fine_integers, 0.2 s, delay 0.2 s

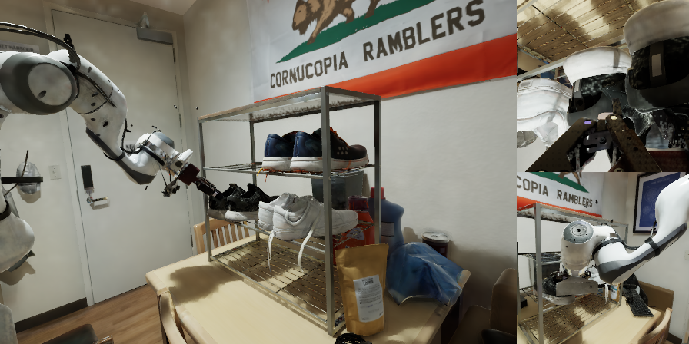R 638 145 320, 61 -45 -65, 59 81 0, 36. Camera 110 -657 514, 67 73 -12, 73 -68 -6
63791,14464,32002,7079,21924,-3278,3555

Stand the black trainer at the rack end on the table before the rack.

63951,14656,32438,7536,21873,-3416,3604
